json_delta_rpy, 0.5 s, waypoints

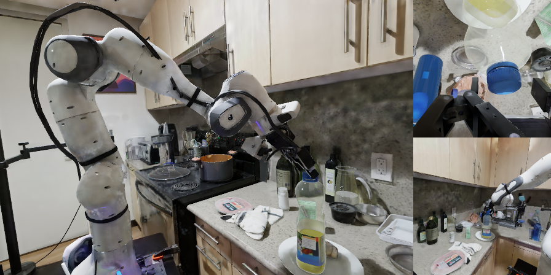R 531 -259 233, 55 -22 -81, 37 93 1, 66. Camera 32 -665 411, 41 90 -11, 90 -42 -6

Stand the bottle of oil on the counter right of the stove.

{"arm": {"position": {"x": 9.8, "y": -5.7, "z": -12.0}, "rotation": {"roll": -0.1, "pitch": 0.1, "yaw": 0.0}}}
